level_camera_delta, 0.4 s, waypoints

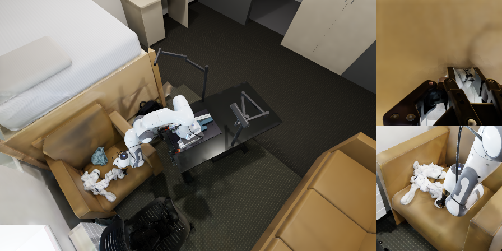R -631 1712 468, -29 95 -13, 50 3 -86, 29. Camera 1691, 0 86 50, 100 0 0

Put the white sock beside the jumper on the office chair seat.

R500498504496514497471
